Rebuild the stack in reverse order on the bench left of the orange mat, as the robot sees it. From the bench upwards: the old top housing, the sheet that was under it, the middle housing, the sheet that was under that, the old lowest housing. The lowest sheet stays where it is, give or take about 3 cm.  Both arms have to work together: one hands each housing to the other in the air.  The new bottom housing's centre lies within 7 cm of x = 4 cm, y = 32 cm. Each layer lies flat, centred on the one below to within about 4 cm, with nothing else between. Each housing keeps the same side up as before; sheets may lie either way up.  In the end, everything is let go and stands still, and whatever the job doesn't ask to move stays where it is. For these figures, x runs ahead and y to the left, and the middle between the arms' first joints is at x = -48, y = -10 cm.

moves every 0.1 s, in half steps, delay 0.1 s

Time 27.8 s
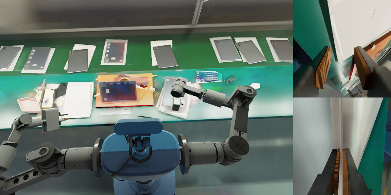C560 R546774388500600499489499401003 L365773369545576547503446584025

R529416432500450500498 L543418491478528542500
R529424435500448500498 L558418496479534541500
R528428439501448501498 L565420497482536538500
R520434448501448501498 L573424496486542533500
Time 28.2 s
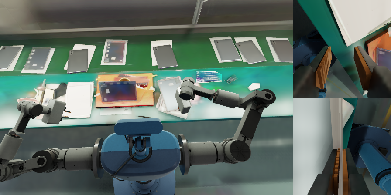C560 R551757374500600499526499403003 L376757366528593524533467588025

R512442457501450499498 L580430495491546527500
R500450465501448499498 L589436494494550522500
R490456472500448500498 L592444494497554516500
R474464481500448500498 L592446494498554514500
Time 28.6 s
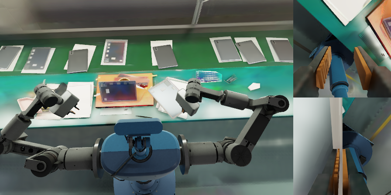C560 R553746365501600499558499418003 L391744365517598512563480575025

R464472486501448501498 L592446494498552514500
R452480494501446501498 L592446494496552513500
R443484500500446500498 L592446494496552513500
R435486500500448500498 L600448494499552513500
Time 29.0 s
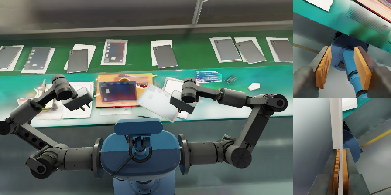C560 R545740363500600500588500452003 L413731364509600504591490541025

R431486502500448500498 L607452492499552513500
R428486505500450500498 L616470492498540511500
R431488505501456499498 L623486493499526507500
R446492503501466499498 L614504493499514504500
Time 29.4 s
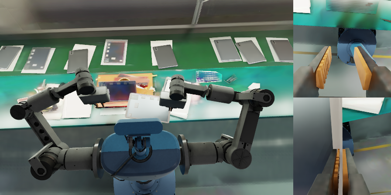C560 R530736364500600500599500489003 L436723363502600501600498509025

R458494502500474500498 L609516493
R477496501500488500498 L583516495
R493500499 L561512496
L530506497
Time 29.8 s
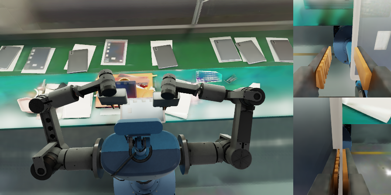C560 R523735364500600500600500504003 L457725362500600500600500505025

L507502498
hold
hold
L501514499
L503530497
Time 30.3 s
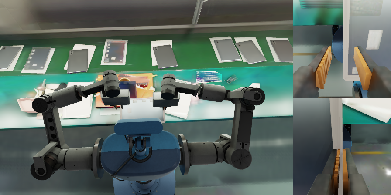C560 R523735364500600500600500504003 L459726361500600500600500505025

L503540497
L501546496
L501538496
L503528497
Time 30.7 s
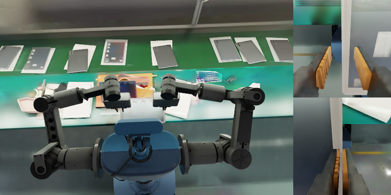C560 R523735364500600500600500504003 L460734361500600500600500505025

L501516499500498500474
L500504500500498500474
hold
hold
